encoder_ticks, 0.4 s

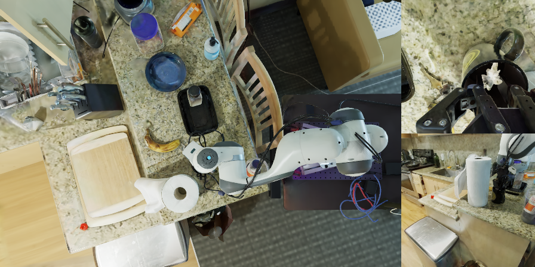R joints 7 10 1 -109 2 123 3, 611 85 80, 5 2 -100, -4 100 2, 27. Camera 620 136 1557, 0 -12 -99, -100 -1 1
2123,2160,2059,805,2065,3448,2081,27

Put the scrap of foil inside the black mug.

2118,2166,2062,790,2085,3483,2058,0
